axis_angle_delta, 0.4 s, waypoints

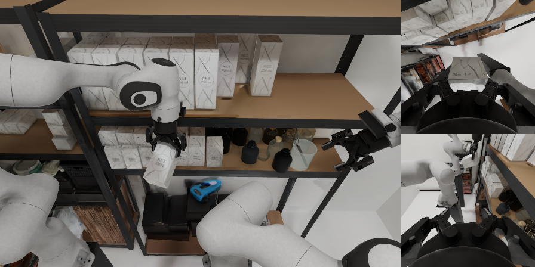R 180 -621 321, -1 77 -64, 100 0 -1, 85. L 236 -73 280, -11 6 -99, -25 -97 -4, 76. Camera -326 -200 869, 75 1 -66, 1 -100 0

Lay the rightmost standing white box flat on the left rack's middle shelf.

right position: 0.0 0.0 0.0; rotation: 0.16 0.84 -0.52 0.1
left position: -0.4 19.4 0.1; rotation: -0.03 -0.23 0.97 24.4; gripper: 5.5
